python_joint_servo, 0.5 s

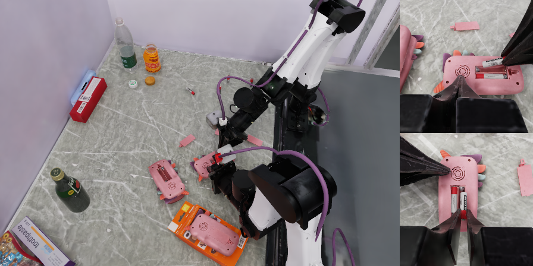R joints 46 81 29 12 2 2, 241 -62 54, 57 52 -64, 69 -73 1, 9. L joints -48 114 20 81 -1 -1, 267 7 39, 67 -72 -21, -73 -68 1, 0. Camera 216 461 850, 10 -58 -81, -98 -19 1
right.servo_j([0.800, 1.420, 0.507, 0.218, 0.035, 0.029])
right.gripper.move(0.009)
left.servo_j([-0.846, 1.991, 0.347, 1.414, -0.022, -0.009])
left.gripper.move(0.000)

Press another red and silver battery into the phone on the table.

right.servo_j([0.807, 1.418, 0.493, 0.295, 0.041, 0.037])
right.gripper.move(0.000)
left.servo_j([-0.845, 1.978, 0.350, 1.372, -0.019, -0.009])
